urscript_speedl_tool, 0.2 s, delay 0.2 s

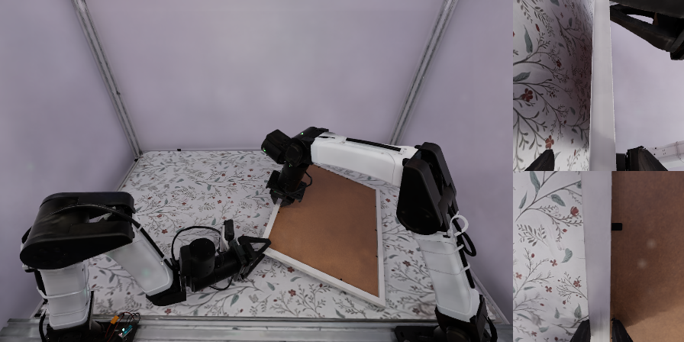R 59 539 509, -20 96 18, 91 25 -32, 15. L 7 562 363, 85 17 50, 24 -97 -8, 60. Camera 650, -1 63 77, 100 2 0

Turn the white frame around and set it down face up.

speedl(in_tool([0.003, 0.000, -0.001, -0.02, 0.05, -0.03]), a=5) # right
rq_move(255) # right
speedl(in_tool([0.000, 0.003, 0.001, 0.00, 0.00, 0.00]), a=5) # left
rq_move(254) # left
